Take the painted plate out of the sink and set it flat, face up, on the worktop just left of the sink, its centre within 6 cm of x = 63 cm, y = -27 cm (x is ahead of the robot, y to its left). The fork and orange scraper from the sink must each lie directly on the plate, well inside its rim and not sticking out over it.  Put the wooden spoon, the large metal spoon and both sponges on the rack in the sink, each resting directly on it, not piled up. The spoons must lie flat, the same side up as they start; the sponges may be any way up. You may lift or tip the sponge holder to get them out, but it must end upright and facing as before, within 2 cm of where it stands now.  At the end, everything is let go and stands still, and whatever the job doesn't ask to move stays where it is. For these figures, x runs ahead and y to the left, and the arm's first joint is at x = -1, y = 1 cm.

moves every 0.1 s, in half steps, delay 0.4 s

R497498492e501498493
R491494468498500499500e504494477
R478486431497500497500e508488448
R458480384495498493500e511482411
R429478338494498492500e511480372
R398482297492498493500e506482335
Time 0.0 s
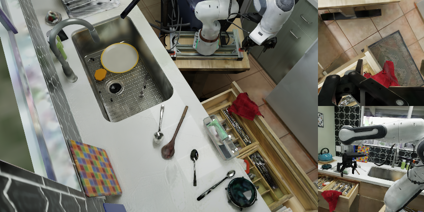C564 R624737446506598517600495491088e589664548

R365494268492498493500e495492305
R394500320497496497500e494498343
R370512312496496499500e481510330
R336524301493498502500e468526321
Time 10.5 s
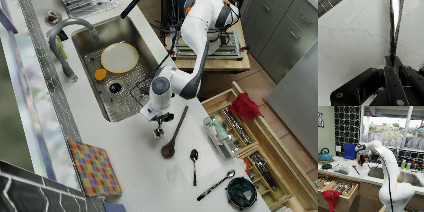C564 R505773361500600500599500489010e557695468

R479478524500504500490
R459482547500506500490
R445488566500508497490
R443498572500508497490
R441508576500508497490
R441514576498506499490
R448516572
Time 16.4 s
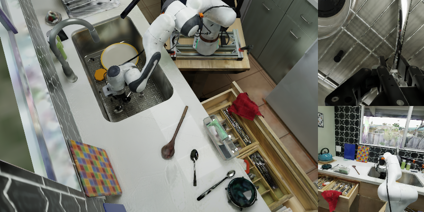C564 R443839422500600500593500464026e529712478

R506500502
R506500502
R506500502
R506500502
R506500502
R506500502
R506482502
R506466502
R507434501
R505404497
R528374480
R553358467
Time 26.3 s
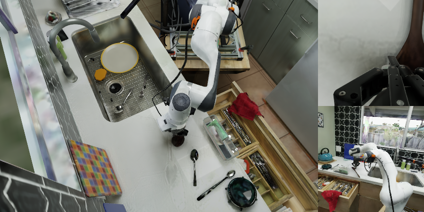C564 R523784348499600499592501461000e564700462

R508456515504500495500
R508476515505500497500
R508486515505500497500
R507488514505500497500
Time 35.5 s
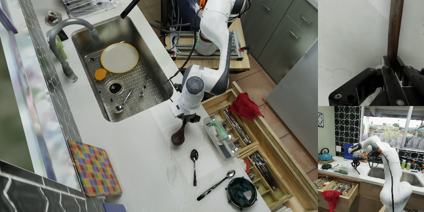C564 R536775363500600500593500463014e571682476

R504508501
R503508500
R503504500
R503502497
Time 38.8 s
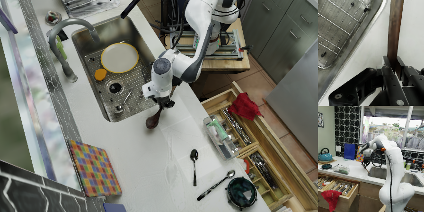C564 R505774384502600499587497451014e564678484

R433510550494520498490
R431512551494522498490
R434514548494520498490
R435524547496520499490
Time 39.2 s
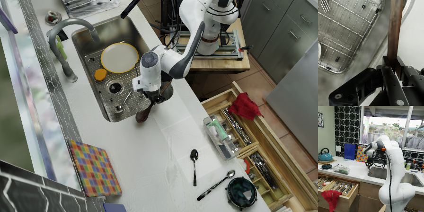C564 R493776391503600497582496442014e561678486

R435536544496520499490
R442540537496520499490
R447558531496516499490
R451574523498512499490
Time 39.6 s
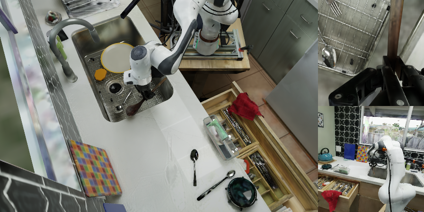C564 R483778399504600494574493434014e558678488

R459578517498508499490
R464588511
R469594505
R475590502
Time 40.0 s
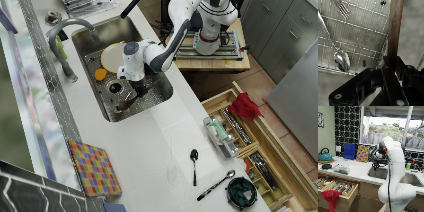C564 R475785405504600491567491427014e555679488

R477592499501494498490
R480596496501492498490
R482590493501492498490
R484592488501492498490
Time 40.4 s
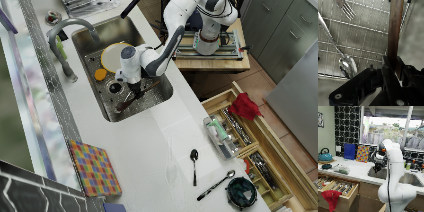C564 R471797408504599491565490425014e551683486

R483596486501490498490
R483584483501490498490
R482586481500490500490
R483582480500492500490
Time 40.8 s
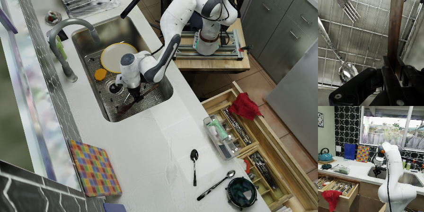C564 R470811410505600492567490426014e547688482

R483578480500492500490
R485560481500494500490
R485552481500494500490
R485544481
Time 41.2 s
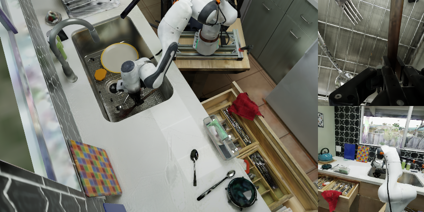C564 R470823410506600493569491428014e544694478

R486540483
R488536484
R488532484
R489528485
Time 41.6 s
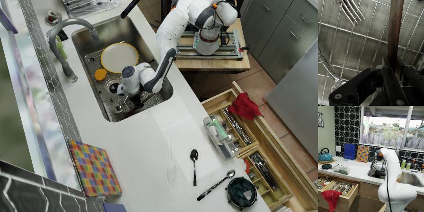C564 R469831409506600494570491429014e541699476

R489528485
R489528485
R489528485
R489522485
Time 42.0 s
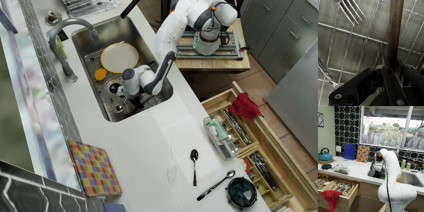C564 R469835409506600494570491429014e540701475

R491516486
R492512485498494499517
R492510485498494499517
R491508486498494499516
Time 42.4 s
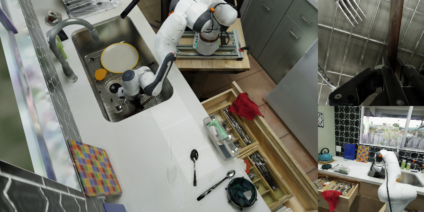C564 R469837409506600494570491429014e539703474

R492508488500496500508
R494510489
R498508493
R500506497
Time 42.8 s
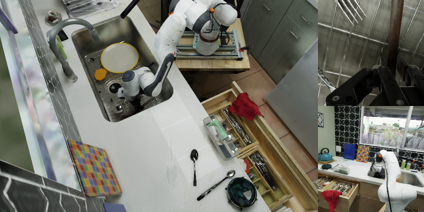C564 R468838408506600494571491430031e539704474

hold
R506500502
R505500504
R505500504
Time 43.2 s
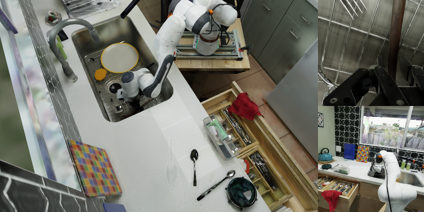C564 R467839407506600493572491431031e538705473

R505500504
R503500503
R502500504
R502500504
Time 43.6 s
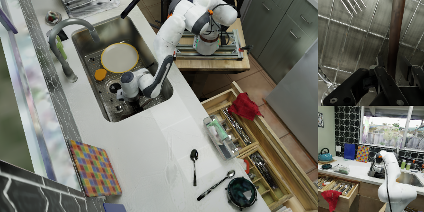C564 R467839407506600493572491431031e538706473

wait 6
R500484503
R500466503
R498440506
R496414507
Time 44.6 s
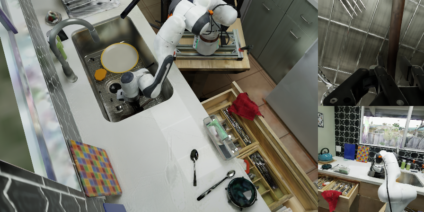C564 R468839407507600494572491431031e539705473

R485416532506508508500
R476428558515516516500
R477448572518518519500
R476470582523520523500
R475480584524522524500
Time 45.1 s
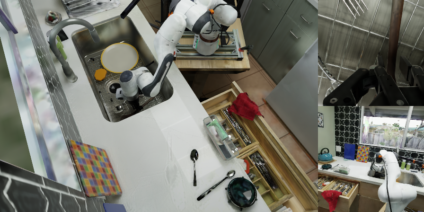C564 R466833408506600495571492431031e540703474

R470484586526524525500
R466482585526526528500
R463480582529526528500
R462478581530526529500
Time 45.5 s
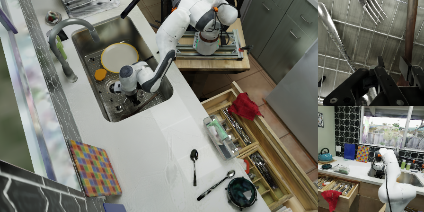C564 R461829419499600505565505424031e544699474

R462480581532526528493
R462484581536526526493
R459488581537526524495
R457490579537526524500
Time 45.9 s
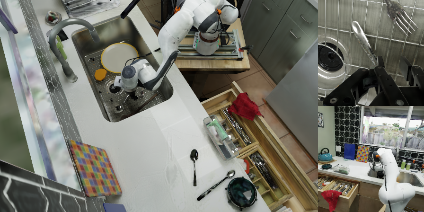C564 R456827432490597520554523419031e548698471

R454492571536524523500
R452490564535522520500
R450490560534520519500
R450488557534518519500
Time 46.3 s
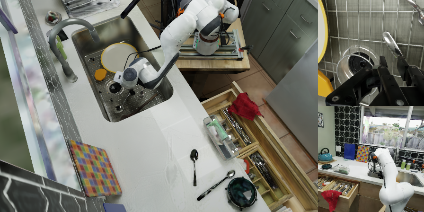C564 R452826446485591538540541418024e551700468

R447488557532518518500
R451488553531516516500
R454490547528514514500
R459492538524510513500
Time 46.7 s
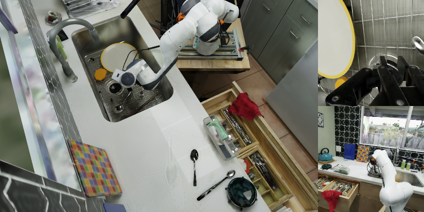C564 R448824457485583554528556422024e550706465

R464494527519508511500
R466498521515506510500
R470502516511504509500
R470504516509502508500
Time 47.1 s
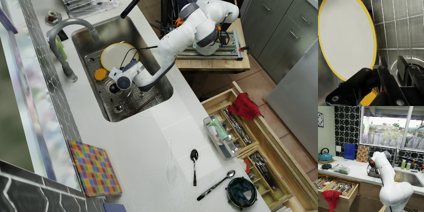C564 R444823465487574566519567428024e549712462

R471506518508502507500
R474504517508502507500
R474504517508502507500
R475504513508502507500
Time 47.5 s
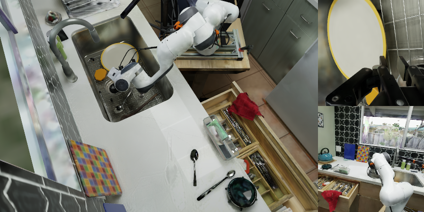C564 R442823469487571570516571431024e548715461

R478502507505502507500
R479500503505500507500
R480500499503500505500
R483498498503500505500
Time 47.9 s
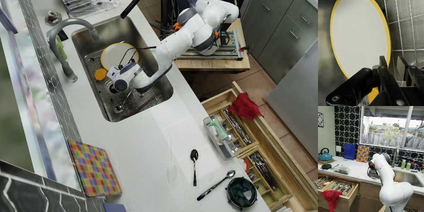C564 R441824472488569572515573433024e547717461

R483498498503500505500
R486502498
R491504498
R497506497
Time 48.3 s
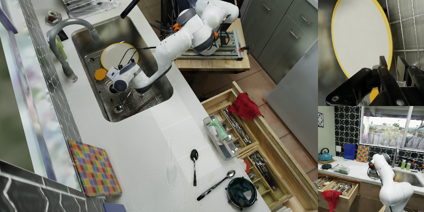C564 R441824472488568572514573434024e546718461

R500504497
hold
hold
hold
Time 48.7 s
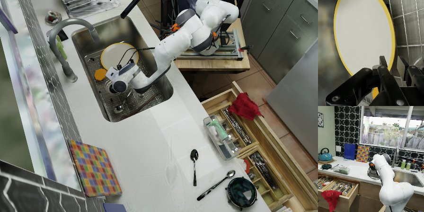C564 R438824472486567573513575435024e545719461

hold
hold
R501520511
R499540523
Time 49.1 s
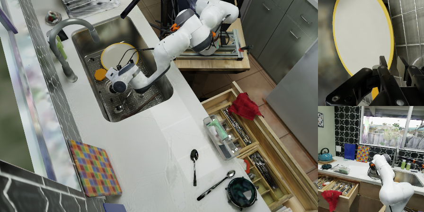C564 R439824472487567573513574434024e544719462

R499540523
R496548529
R490546526
R491538519495498503500
R491536519495498503500
R491532516495498503500
R494528513495496503500
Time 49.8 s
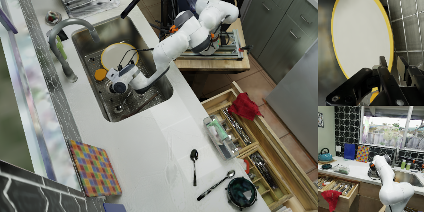C564 R439829476488565575513576436024e543722462

R494524513495496503500
R494522513496498502500
R494518516
R493516518493498502500
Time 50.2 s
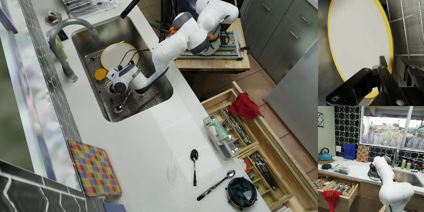C564 R438833478488565575512576436024e542724462

R491514519493498502500
R491512516493498502500
R494510510494496500500
R496508505494496500500
